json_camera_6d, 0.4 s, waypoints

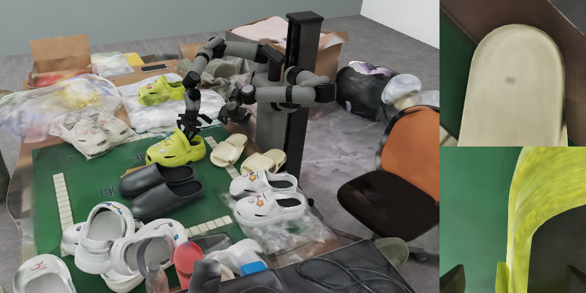R -151 -40 1723, -27 88 39, 56 47 -68, 55. L 71 -95 1743, 14 58 80, 92 23 -33, 89. Camera 1013, 0 -83 -56
{"right": {"position": [-0.151, -0.040, 1.723], "rotation": [0.786, -0.031, 0.617, 0.556, 0.473, -0.684], "gripper": 0.055}, "left": {"position": [0.071, -0.095, 1.743], "rotation": [0.375, -0.781, 0.500, 0.916, 0.229, -0.329], "gripper": 0.089}}

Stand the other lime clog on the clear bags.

{"right": {"position": [-0.153, -0.034, 1.724], "rotation": [0.786, -0.031, 0.617, 0.555, 0.474, -0.684], "gripper": 0.011}, "left": {"position": [0.071, -0.095, 1.743], "rotation": [0.374, -0.781, 0.500, 0.917, 0.229, -0.327], "gripper": 0.089}}
